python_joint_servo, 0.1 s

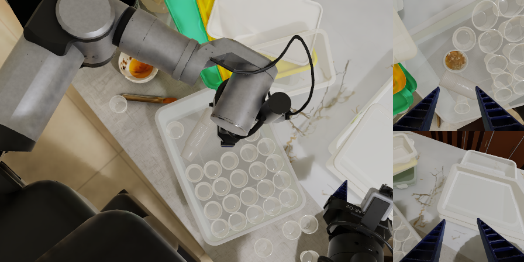R joints -6 -42 -4 -136 -37 73 -80, 430 -252 176, 76 21 -61, 33 -94 9, 55. L joints -87 39 -76 -92 84 84 64, 359 51 102, 0 0 -100, -74 -67 0, 62. Camera 204 -4 965, 11 10 -99, 68 -74 0
right.servo_j([-0.112, -0.731, -0.061, -2.375, -0.640, 1.283, -1.405])
right.gripper.move(0.055)
left.servo_j([-1.519, 0.680, -1.318, -1.600, 1.474, 1.460, 1.116])
left.gripper.move(0.062)

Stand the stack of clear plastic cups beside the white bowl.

left.servo_j([-1.512, 0.684, -1.310, -1.610, 1.471, 1.465, 1.069])
left.gripper.move(0.061)
